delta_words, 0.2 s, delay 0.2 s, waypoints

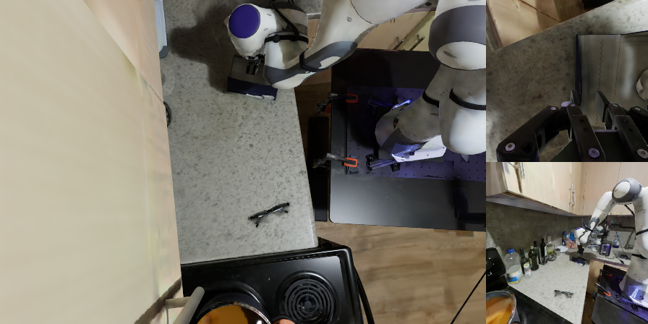R 44 956 477, 13 96 25, -20 27 -94, 26. Camera 1036, 0 99 15, 100 0 0

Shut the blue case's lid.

R right 3 down 30 away 8 tipaway 10 ccw 1 tipright 2 open 1
